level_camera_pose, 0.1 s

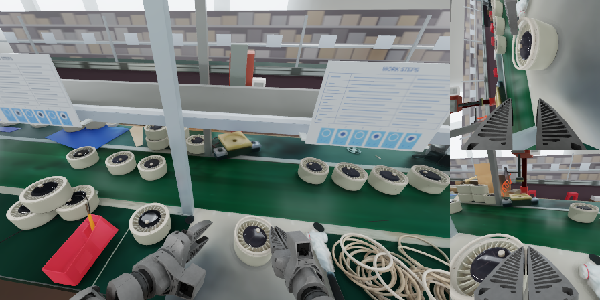R 171 563 363, -6 43 90, 100 -2 8, 5. L -58 538 345, 44 47 77, -23 88 -41, 49. Base. Camera 648, 0 55 84, 100 -1 0
R543641341494543590600498508005 L486635336544547577477588459049 B500500500

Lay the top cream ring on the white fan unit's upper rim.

R543641341494543590600498508002 L486635336544547577477588459050
